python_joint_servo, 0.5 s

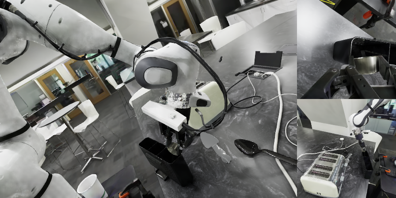R joints -2 14 -5 -130 12 114 -41, 391 -3 140, -47 22 -85, -33 85 40, 42. Camera 333 -548 505, 12 95 -30, 83 -26 -49
arm.servo_j([-0.028, 0.244, -0.081, -2.277, 0.207, 1.987, -0.716])
arm.gripper.move(0.042)

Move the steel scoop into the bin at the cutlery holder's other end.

arm.servo_j([0.012, -0.226, -0.045, -2.463, 0.070, 1.951, -0.378])
arm.gripper.move(0.002)
